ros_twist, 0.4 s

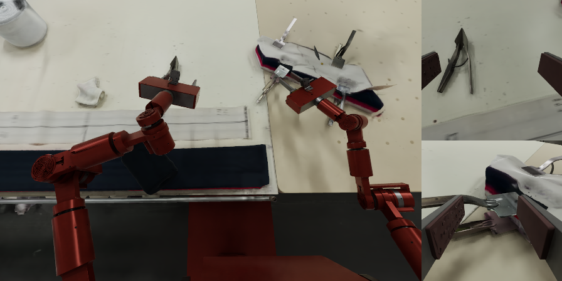R 720 -192 80, 84 43 -34, 49 -87 10, 50. L 630 246 185, 78 -9 -62, -18 -98 -9, 94. Camera 234 136 716, 30 0 -95, 1 -100 0

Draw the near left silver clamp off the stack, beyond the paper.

right_twist: {linear: {x: 0.084, y: -0.100, z: -0.056}, angular: {x: -0.74, y: -0.04, z: 0.08}}
right_gripper: {position: 0.050}
left_twist: {linear: {x: 0.000, y: 0.000, z: 0.000}, angular: {x: 0.00, y: 0.00, z: 0.00}}
left_gripper: {position: 0.094}
